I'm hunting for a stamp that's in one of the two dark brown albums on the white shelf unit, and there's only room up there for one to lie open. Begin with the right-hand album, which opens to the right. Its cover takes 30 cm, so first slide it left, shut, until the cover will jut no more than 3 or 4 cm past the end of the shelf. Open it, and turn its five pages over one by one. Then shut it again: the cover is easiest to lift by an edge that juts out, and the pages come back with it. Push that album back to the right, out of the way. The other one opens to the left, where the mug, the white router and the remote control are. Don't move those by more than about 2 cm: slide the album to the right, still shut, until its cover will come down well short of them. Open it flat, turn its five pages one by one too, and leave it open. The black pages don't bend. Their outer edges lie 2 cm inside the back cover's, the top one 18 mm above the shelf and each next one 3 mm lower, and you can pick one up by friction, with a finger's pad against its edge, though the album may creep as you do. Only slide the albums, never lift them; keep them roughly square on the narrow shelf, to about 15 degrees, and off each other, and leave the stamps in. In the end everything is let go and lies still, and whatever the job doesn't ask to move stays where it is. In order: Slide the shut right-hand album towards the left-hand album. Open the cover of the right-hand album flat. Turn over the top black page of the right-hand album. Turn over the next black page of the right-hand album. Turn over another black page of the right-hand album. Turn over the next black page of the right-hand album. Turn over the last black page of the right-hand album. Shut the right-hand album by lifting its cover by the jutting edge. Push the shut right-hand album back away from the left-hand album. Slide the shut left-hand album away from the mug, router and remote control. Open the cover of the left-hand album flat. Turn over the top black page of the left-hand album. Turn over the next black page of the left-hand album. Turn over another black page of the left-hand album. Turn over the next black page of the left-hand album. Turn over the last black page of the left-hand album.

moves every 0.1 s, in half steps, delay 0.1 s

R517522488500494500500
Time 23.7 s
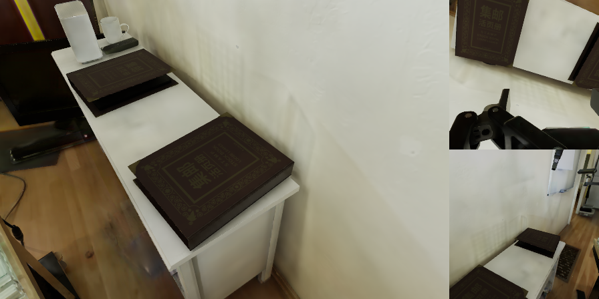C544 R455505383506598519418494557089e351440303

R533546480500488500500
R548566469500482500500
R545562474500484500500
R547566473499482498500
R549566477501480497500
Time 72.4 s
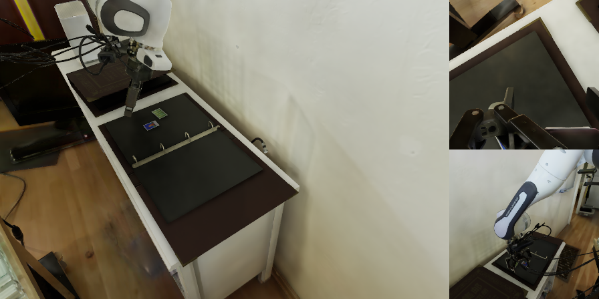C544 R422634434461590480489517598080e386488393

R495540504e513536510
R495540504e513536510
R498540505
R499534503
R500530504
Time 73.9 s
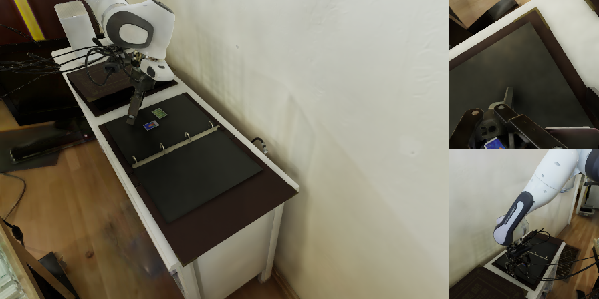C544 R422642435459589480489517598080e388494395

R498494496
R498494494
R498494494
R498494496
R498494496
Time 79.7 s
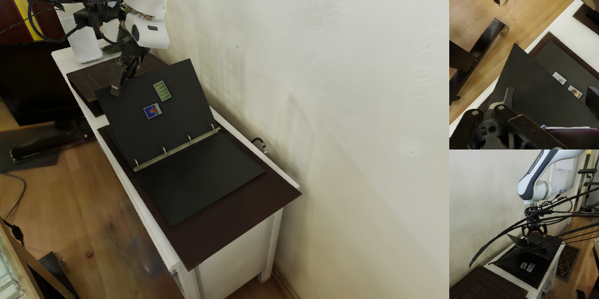C544 R432599412454589504519506598081e386457369

R524506475496504495500
R526506474496504495500
R529504472495504493500
R532502473497504493500
R530500478497504493500
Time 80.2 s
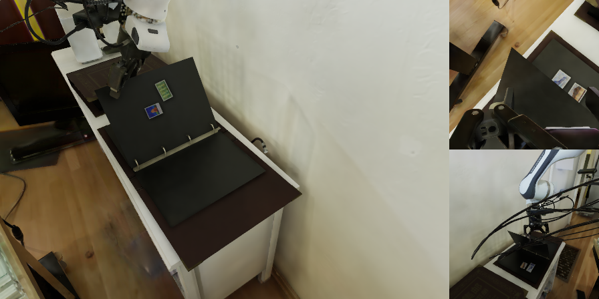C544 R432599408454588505522506597081e387456367

R526500485497502493500
R524500490497500493500
R524502494497500493500
R524502494497500493500
R524502494497500493500
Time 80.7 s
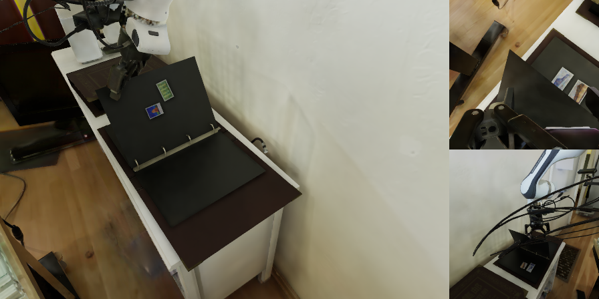C544 R433599407454588506524506597081e388455367

R520500496497500493500
R514500498
R508500503
R502500504
R500500504
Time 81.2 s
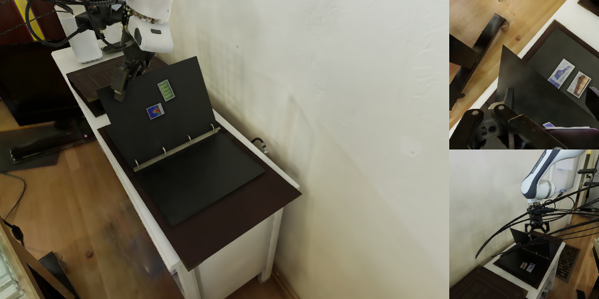C544 R436599406456590504524507597081e388455366

hold
hold
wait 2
R520494485512488497500
R536488467521476493500
R549486453529466492500
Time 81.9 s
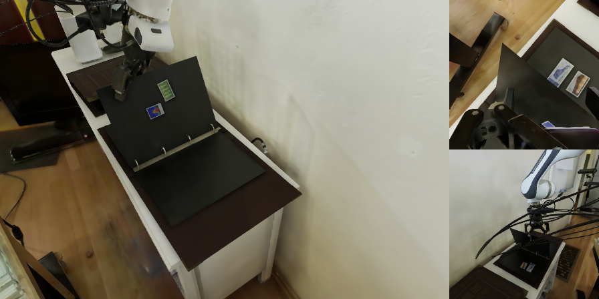C544 R437599406457590505522505597081e388455366

R554484442533462490500
R554486438535460490500
R552490439537460489500
R549494442537458489500
R549500446537458489500
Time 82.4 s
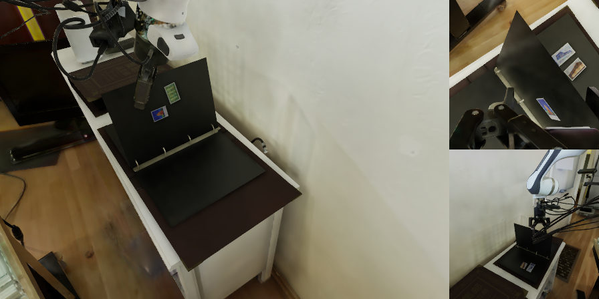C544 R449596395461591513499485599081e393453360

R549506453539460490500
R551510456539460490500
R556514459539460490500
R563520460539460490500
R566536461530468494500
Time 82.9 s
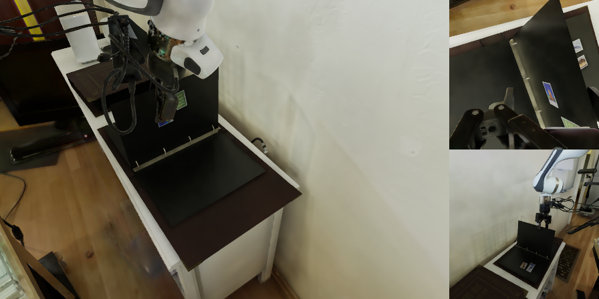C544 R460596384464590523473466590081e399454355

R565552464519476498500
R564564466512482502500
R556580474508484503500
R550592479506486504500
R544598481506486504500
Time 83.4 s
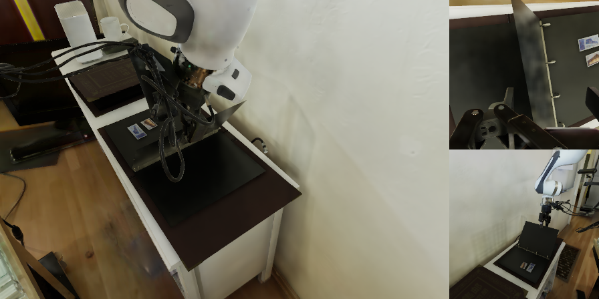C544 R471603374464589526461460583081e409461355

R533606486504488505500
R525610492502488504500
R517612495502488504500
R511614504501490502500e553588523
R507618510503492501500e548588521
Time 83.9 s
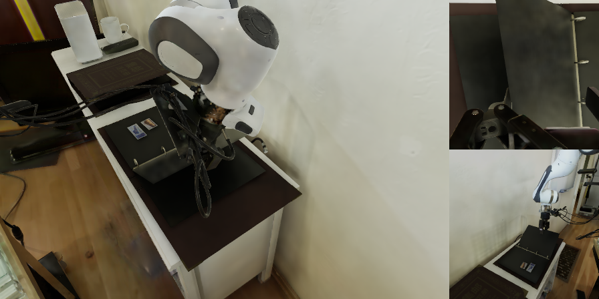C544 R476619369461589523457460581081e419473358

R506590513
R499580518
R491574530506498499500
R498560520506498499500
R506546504506498499500
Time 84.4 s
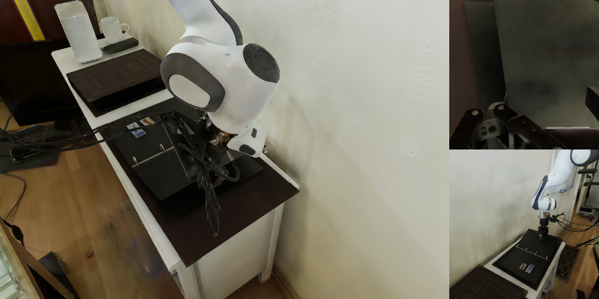C544 R477632369461590521455461581081e425482360

R525534476504498500500
R541524454506498499500
R539520455507498501500
R529500457505496502500
R520482465504494505500
